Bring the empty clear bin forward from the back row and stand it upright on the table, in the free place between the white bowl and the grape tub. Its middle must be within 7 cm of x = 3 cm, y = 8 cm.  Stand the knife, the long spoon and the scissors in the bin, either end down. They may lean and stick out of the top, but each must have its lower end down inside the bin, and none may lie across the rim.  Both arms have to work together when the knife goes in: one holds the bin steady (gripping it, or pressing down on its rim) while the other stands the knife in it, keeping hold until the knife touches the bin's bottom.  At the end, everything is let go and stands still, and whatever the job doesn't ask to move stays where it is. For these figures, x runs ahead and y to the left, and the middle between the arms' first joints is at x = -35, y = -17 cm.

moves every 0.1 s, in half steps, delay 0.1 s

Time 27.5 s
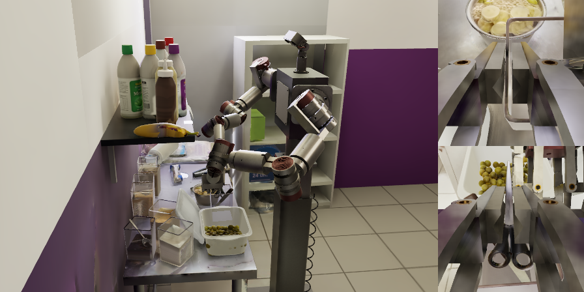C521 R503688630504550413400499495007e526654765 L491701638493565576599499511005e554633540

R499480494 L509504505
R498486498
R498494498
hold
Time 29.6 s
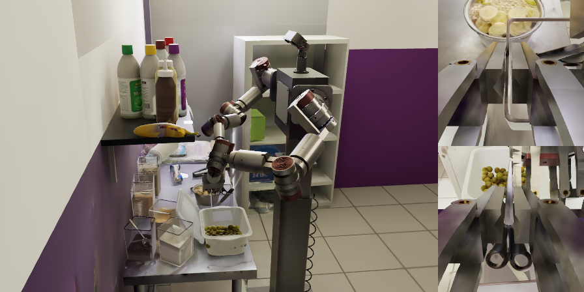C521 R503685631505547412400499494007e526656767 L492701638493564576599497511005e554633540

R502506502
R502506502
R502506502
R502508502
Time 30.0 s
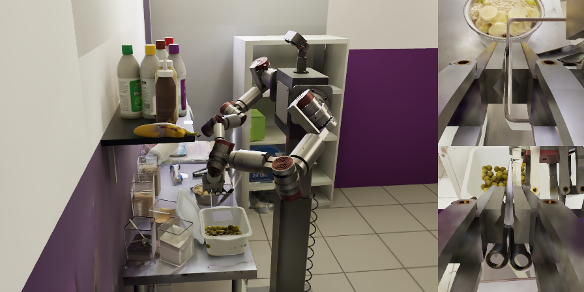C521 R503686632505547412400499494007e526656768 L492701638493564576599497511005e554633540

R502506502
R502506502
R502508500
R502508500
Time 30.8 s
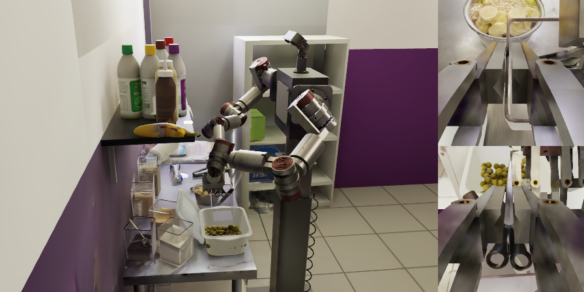C521 R503688632504547412400499495007e527657768 L492701638493564576599497511005e554633540

R500508500
R502506500
R502506502
R502506502
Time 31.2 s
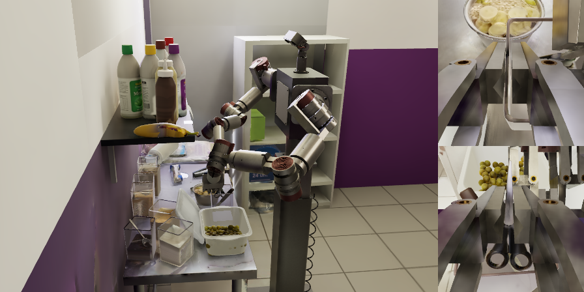C521 R502689632504548412400499495007e527657768 L492701638493564576599497511005e554633540

R502508502
R502508500
R502506500
R502504500
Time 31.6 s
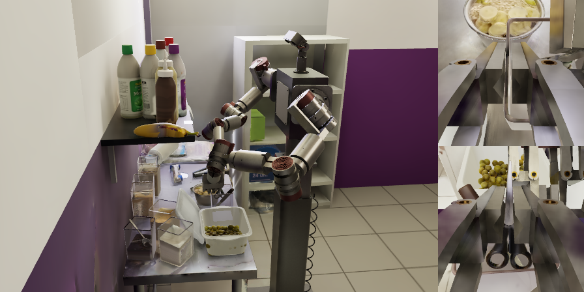C521 R502690632504548412400499495007e527657768 L492701638493564576599497511005e554633540

R502506500
R502508502
R502508502
R502506500
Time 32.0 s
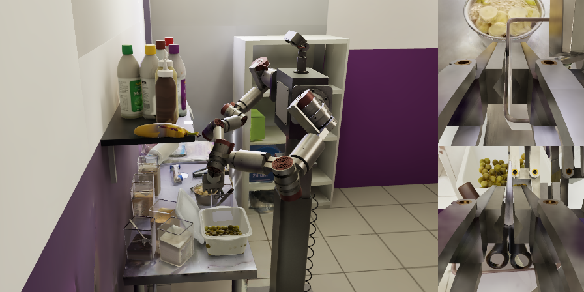C521 R502691632504548412400499495007e528657768 L492701638493564576599497511005e554633540

R502506500
R502508500
R502508502
R502504502
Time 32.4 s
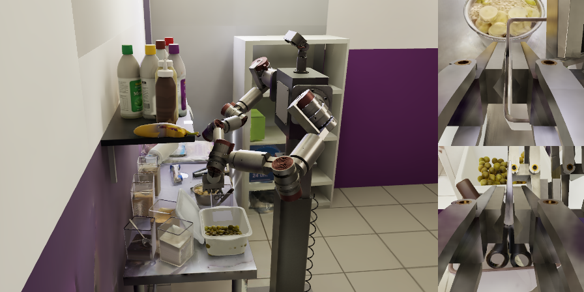C521 R502692632504548412400499495007e528657768 L492701638493564576599497511005e554633540

R502504500
R502506500
R502508500
R502506500
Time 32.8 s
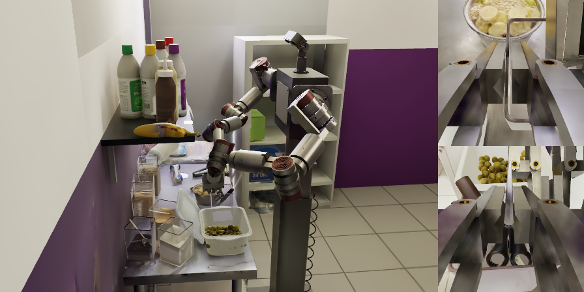C521 R502693632504548412400499495007e528658768 L492701638493564576599497511005e554633540

R502506500
R502508500
R500500500
R500500500
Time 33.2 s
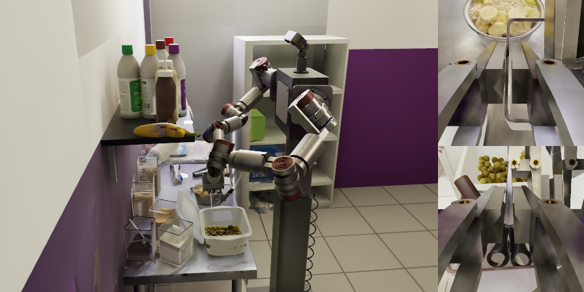C521 R502693632504547412400499495007e528658768 L492701638493564576599497511005e554633540

hold
hold
hold
R509502505
R519502508
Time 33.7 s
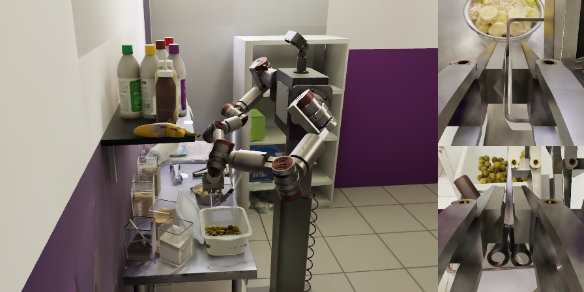C521 R502693632504547412400499495007e528658768 L492701638493564576599497511005e554633540

R515512506
R506522503
R500528500504500498494
R498530496
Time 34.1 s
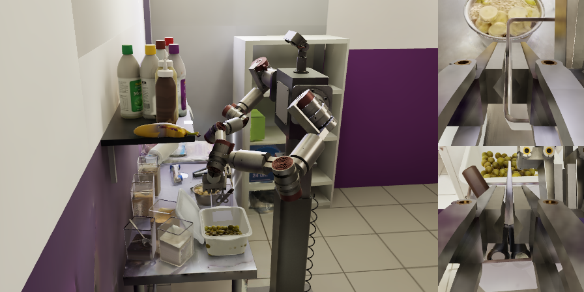C521 R505696633504548413400500495007e530659769 L492701638493564576599497511005e554633540

R499524494504502500494
R499520494506502499494
R498514496
R500508496
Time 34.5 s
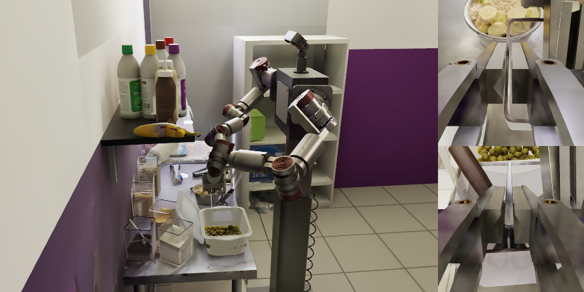C521 R504702632504552414400500496007e530658767 L492701638494564576599497511005e554633540

R500504498
hold
hold
hold
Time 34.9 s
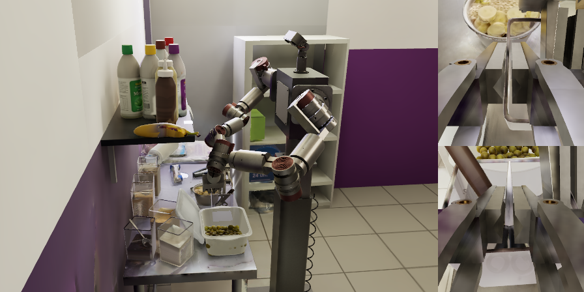C521 R504702632504551414400500495007e530657766 L492701638494564576599497511005e554633540

R500500502500500500514
R496498502502500500511
R498498504502500500508
R498496504
R497482522
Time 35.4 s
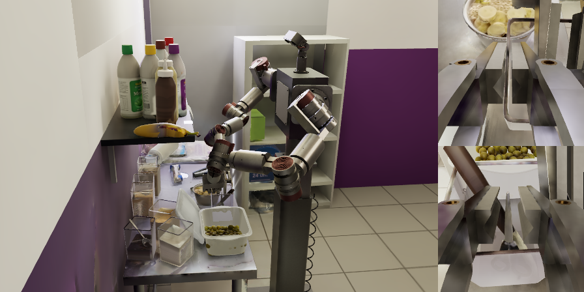C521 R503701632504552415400500495016e529657767 L492701638494564576599497511005e554633540

R497466540
R489460577511506491500
R484458607520514480500
R477484614535526472510
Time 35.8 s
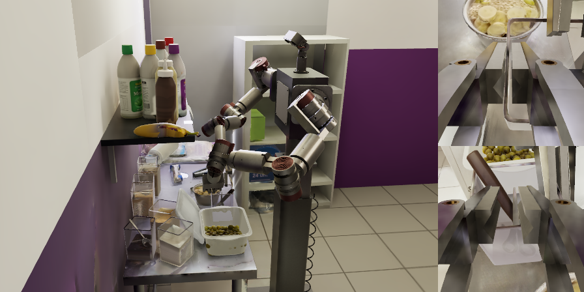C521 R504694643505556417400507499016e525659773 L492701638494564576599497511005e554633540

R471508611549536463510
R470512603550540466512
R473510597550542470507
R475516598549546474509
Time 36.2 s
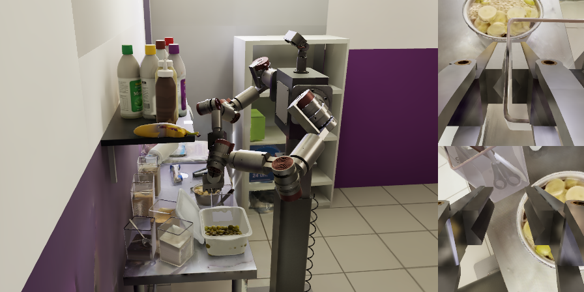C521 R499696667504580440410529533029e517653774 L492701638494564576599497511005e554633540

R477518596549550475506
R479526596548554481507
R479532594550556486505
R488538585546550489500
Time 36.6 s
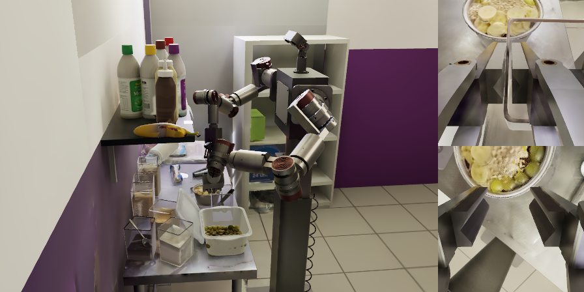C521 R493701689500596472437522575038e516643765 L492701638494564576599497511005e554633540

R497544580541548491500
R498534556529534495500
R500524536520522498500
R498510518510510499500
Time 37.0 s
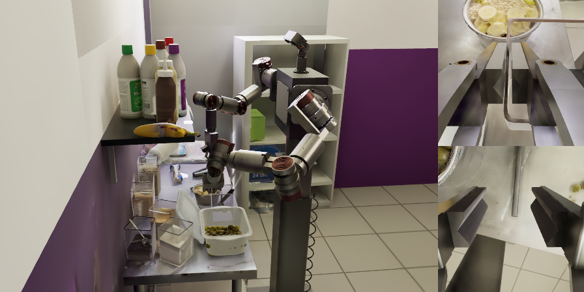C521 R491709703501600496464504593039e525639756 L492701638494564576599497511005e554633540

R498502504
hold
hold
R508522503500502500488
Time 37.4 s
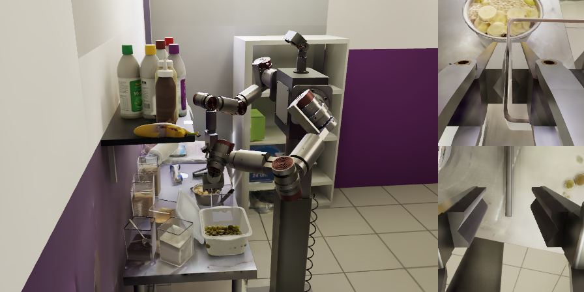C521 R491709705500600498466501594039e526639756 L492701638494564576599497511005e554633540

R516546504502502500488
R514574504502500498491
R506590503
R504574502
